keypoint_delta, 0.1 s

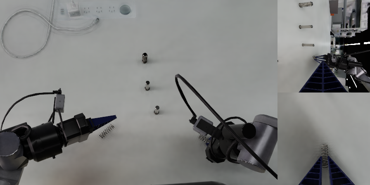R 212 1113 181, -29 94 18, 53 0 85, 16. L -71 993 229, 88 21 43, 20 -98 6, 0. Camera 1125, 0 96 29, 100 0 0

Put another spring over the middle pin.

R499494500502500503498500496 L500500500
